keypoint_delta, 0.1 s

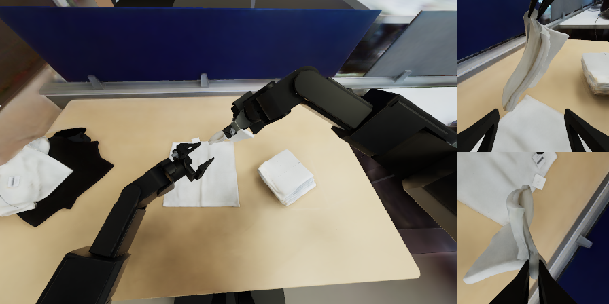R 33 353 322, -41 81 41, -59 -58 56, 9. L -75 433 248, 71 19 68, 66 15 -73, 70. Base. Camera 593, 1 87 50, 100 -2 0

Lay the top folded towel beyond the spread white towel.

R500500500495495505505505495 L506503502496497506501497498 B500500500
